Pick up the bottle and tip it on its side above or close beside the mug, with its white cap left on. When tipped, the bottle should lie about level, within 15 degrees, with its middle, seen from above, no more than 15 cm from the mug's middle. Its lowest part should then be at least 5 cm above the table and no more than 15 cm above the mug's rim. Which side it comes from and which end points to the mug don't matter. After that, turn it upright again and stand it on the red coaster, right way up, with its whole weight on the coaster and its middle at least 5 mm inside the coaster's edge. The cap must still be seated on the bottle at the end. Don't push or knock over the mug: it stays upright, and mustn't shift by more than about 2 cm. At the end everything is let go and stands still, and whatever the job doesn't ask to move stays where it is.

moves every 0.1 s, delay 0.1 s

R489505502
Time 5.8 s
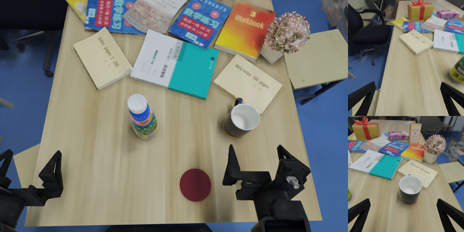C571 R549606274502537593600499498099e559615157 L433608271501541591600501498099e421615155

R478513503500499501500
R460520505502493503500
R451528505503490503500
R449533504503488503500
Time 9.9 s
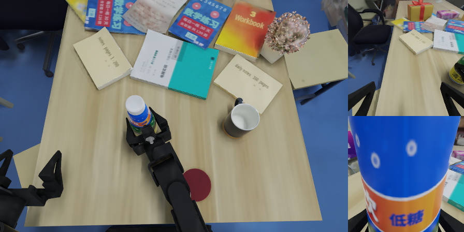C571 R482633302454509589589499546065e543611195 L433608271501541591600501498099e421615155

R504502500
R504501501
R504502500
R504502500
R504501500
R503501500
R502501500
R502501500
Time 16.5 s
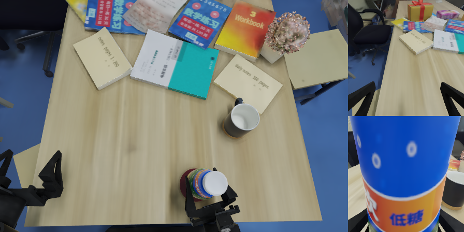C571 R522624261474507596597501526065e557614141 L433608271501541591600501498099e421615155

R497527496
R496520498
R496517498
R497510499
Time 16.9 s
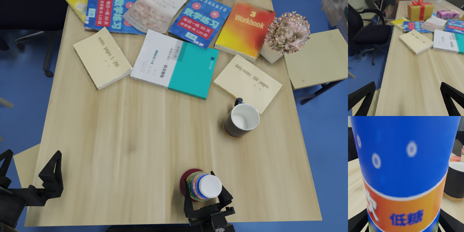C571 R522631260475509596597499525065e557614141 L433608271501541591600501498099e421615155

R497507500
R497506500
R497506500
R497506500
R497506500
R497506500
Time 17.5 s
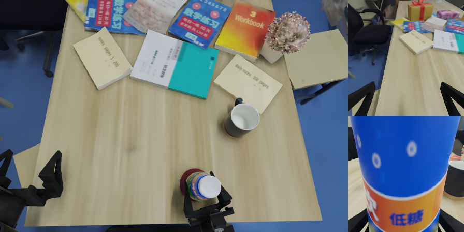C571 R522632260475508597597499525065e557614141 L433608271501541591600501498099e421615155

R498506499
R498506499
R498506499
R498506499
R498506499
R498506499
R499506499
R498506499499499500536
R499506499499499500536
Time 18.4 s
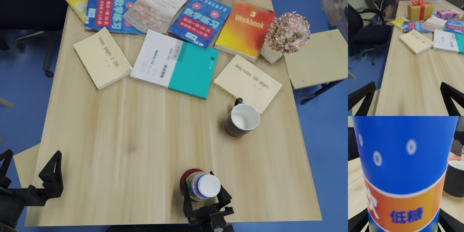C571 R522632260475508597597499525067e557614141 L433608271501541591600501498099e421615155

R499505498498499500532
R504494501501501500511
R503491502
R502493502
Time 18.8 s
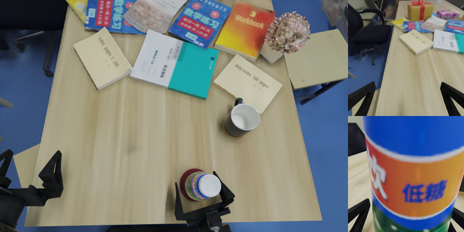C571 R520636259474512596596500526099e557614141 L433608271501541591600501498099e421615155

R502494502
R504495491
R507497480
R512494461
R515492449
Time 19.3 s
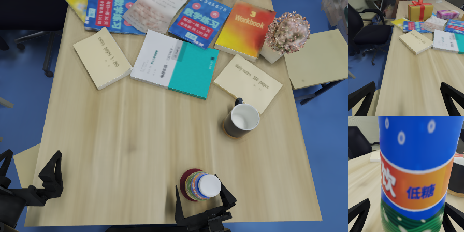C571 R521634255474510596597500526099e557612137 L433608271501541591600501498099e421615155

R516486455
R513482468
R508484486
R505491496
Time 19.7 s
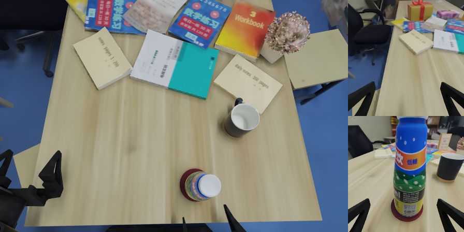C571 R524630240474511596597501526099e561606123 L433608271501541591600501498099e421615155

R504499500
R504501499
R504501499
R504501499
R503501499
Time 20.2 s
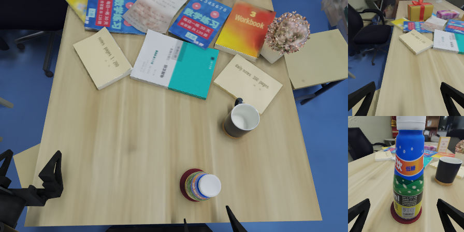C571 R525628240474510596597500526099e561606122 L433608271501541591600501498099e421615155

R502501499
hold
hold
hold
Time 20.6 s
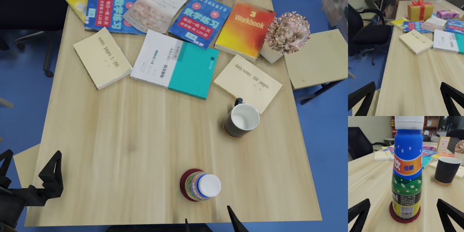C571 R526628240474510596597500526099e562606122 L433608271501541591600501498099e421615155

hold
hold
hold
hold
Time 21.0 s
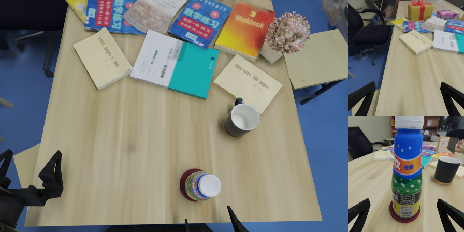C571 R526628239474510596597500526099e562606122 L433608271501541591600501498099e421615155

hold
hold
hold
hold
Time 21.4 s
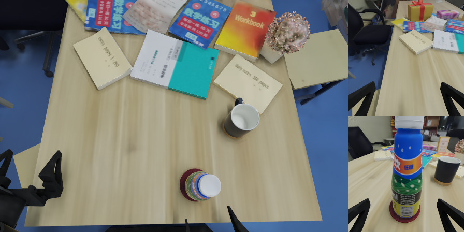C571 R526628239474510596597500526099e562606122 L433608271501541591600501498099e421615155

hold
hold
hold
hold
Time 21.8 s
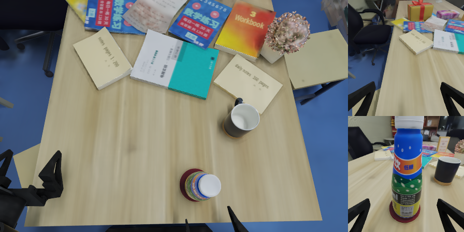C571 R526628239474510596597500526099e562606122 L433608271501541591600501498099e421615155

done
